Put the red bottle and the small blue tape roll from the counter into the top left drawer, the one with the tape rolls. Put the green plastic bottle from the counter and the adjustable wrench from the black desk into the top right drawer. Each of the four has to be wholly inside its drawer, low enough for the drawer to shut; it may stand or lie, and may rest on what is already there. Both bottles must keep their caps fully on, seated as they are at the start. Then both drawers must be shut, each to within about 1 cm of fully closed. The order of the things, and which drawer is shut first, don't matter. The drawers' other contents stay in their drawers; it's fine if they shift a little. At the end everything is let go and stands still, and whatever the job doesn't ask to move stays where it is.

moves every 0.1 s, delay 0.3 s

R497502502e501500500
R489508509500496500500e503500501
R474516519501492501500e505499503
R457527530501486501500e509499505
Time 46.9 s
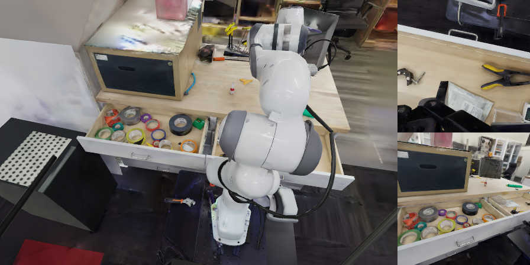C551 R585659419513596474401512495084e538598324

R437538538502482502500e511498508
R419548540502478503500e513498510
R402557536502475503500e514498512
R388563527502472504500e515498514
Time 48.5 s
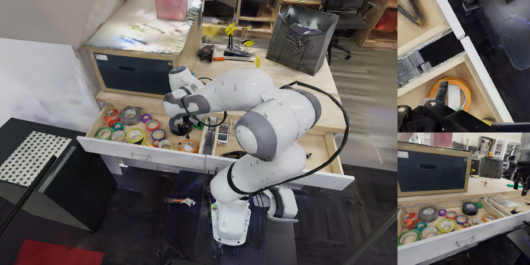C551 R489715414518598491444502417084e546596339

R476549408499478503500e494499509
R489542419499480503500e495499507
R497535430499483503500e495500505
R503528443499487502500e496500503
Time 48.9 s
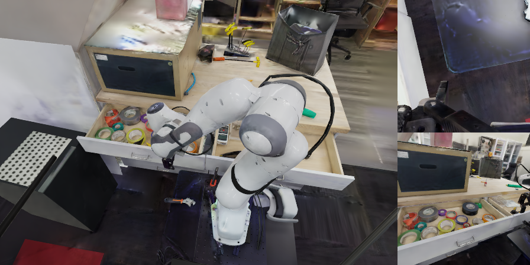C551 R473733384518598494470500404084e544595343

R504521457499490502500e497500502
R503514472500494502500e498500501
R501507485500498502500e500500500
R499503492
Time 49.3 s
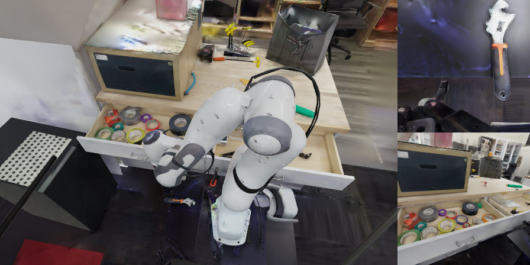C551 R473743365518598496488499401084e542595344

R498501496
R498500497
R498500497
R498500497
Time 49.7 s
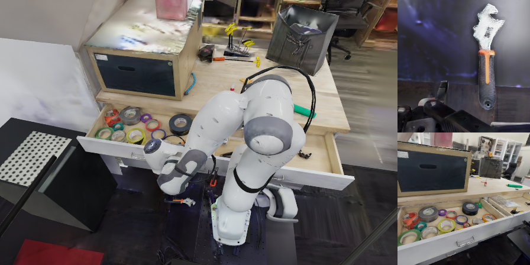C551 R474745362517598497491499400084e541595345

R499500497
R499500497
R500500498
hold
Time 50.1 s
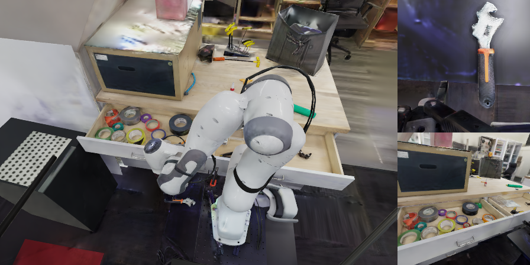C551 R473745362516599497490498401084e541595345

hold
hold
hold
R501507500
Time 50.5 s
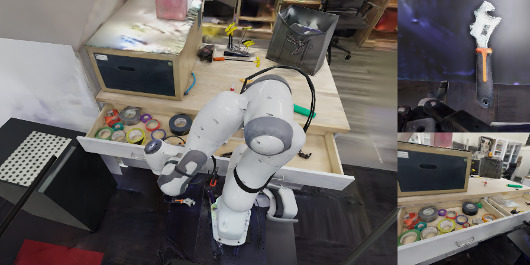C551 R473745361516599497489498401084e541595345

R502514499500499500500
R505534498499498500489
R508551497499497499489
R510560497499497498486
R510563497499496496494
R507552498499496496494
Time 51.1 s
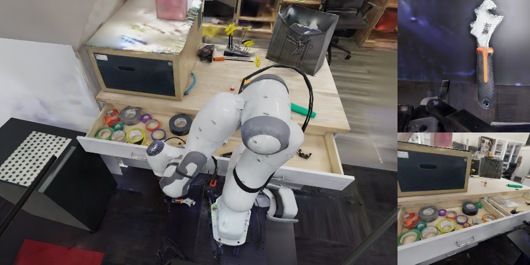C551 R474750361513599497490499401073e535596346

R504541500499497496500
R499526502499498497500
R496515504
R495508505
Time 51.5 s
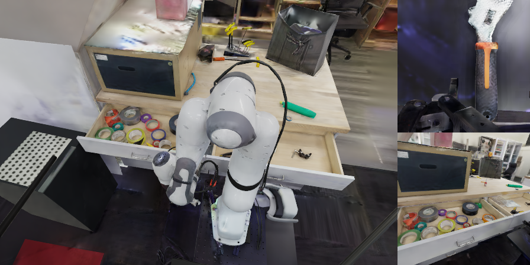C551 R478765359515599497492498400066e518598351

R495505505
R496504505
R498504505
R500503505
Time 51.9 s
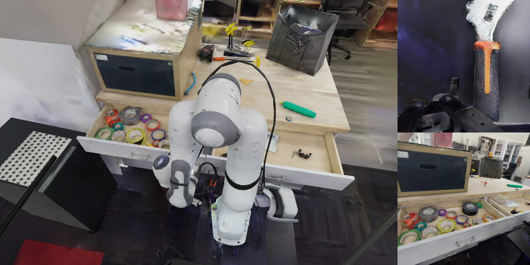C551 R477768359516599496492497400066e511600353

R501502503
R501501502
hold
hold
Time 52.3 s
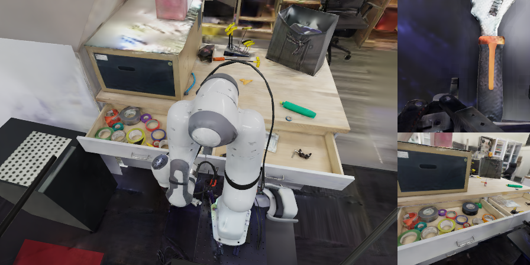C551 R477769360516599496493498400066e510601354

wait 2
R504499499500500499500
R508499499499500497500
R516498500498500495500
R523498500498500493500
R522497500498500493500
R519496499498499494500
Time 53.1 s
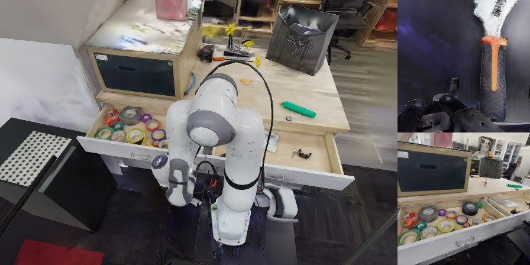C551 R478769360518598496493497400066e509601354

R514496499498499496500
R510495500498498498500
R507495500
R506495500
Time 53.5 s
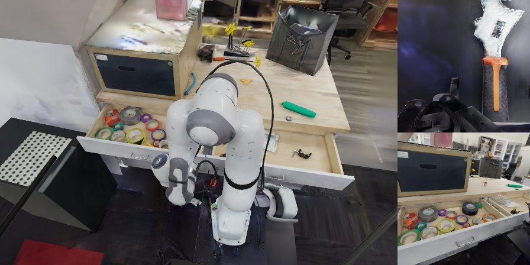C551 R482769360524597495491497400066e509601355

R506495499
R506495499
R505495498
R503496498
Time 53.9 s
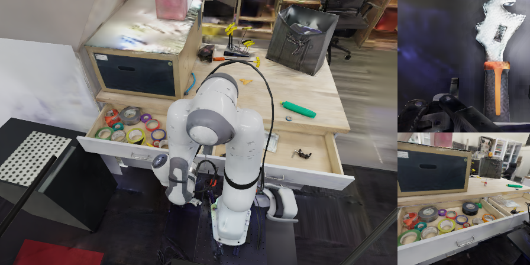C551 R483769360524597494492496400066e510601355

R502497498
R501498498
hold
hold
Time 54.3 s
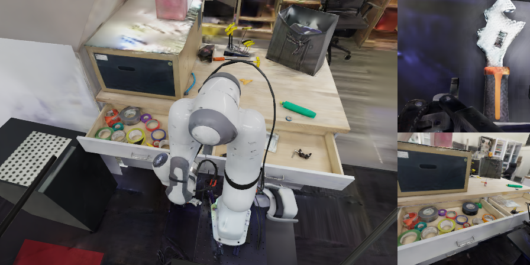C551 R484768360525597494493495400066e511600354

hold
hold
hold
hold
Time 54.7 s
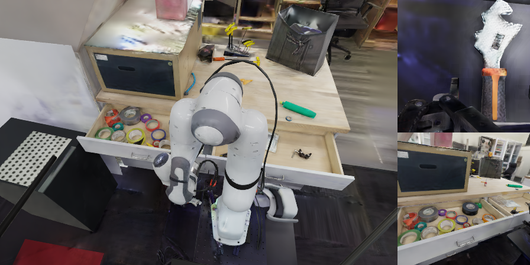C551 R484768360524597494493495400066e512600354

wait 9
R499501500500501500460
R499501500500501500460
R499501500500500500460
R498501500500500500460
R498501500500500500460
R498501500500500500465
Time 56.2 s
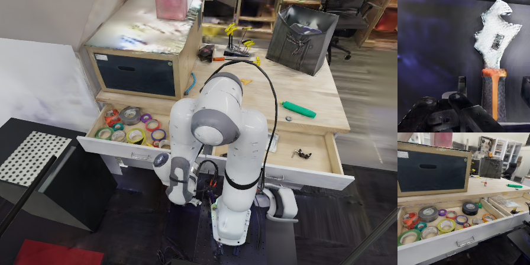C551 R484768360525597493492495400044e512600354

R499501500500500500474
R499500500500500500478
R499500500500500500478
R499500500500500500478
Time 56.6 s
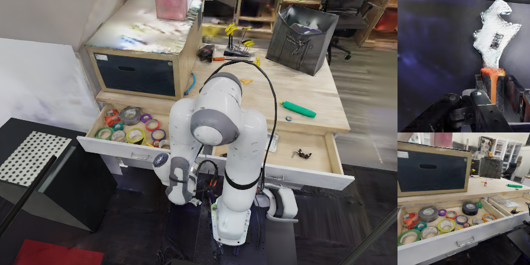C551 R484768360525597493493495400022e512600354

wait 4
R498493501
R497486503
R493465506
R490445509
R487427514500501501490
R488416517500502502490
R502425530501508503490
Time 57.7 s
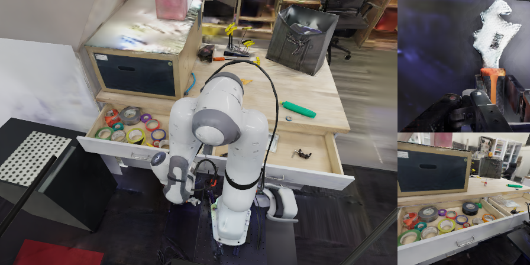C551 R482764361527596493492495400022e518599352

R515438542502515504490
R535462560503524504490
R548480573505530504490
R558493581506535503490
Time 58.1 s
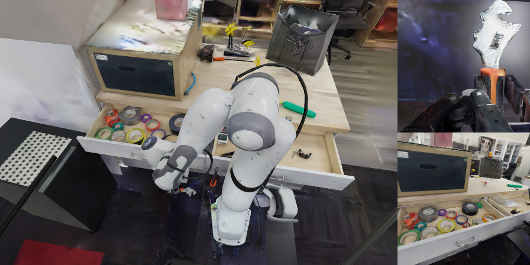C551 R478744368526596491484495401022e537595346

R562498581506538502490
R560500579507539503490
R557500580508540503490
R559501577508541502490
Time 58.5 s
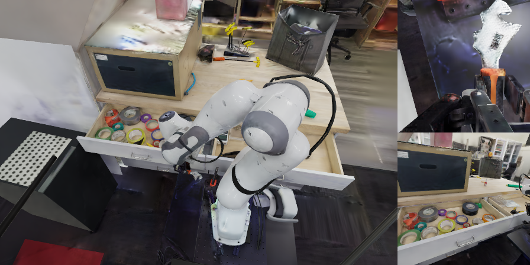C551 R492739391519597486452497413022e547596343

R563502575507541501490
R572504568506542500490
R578504561505542500490
R586505550504542499490
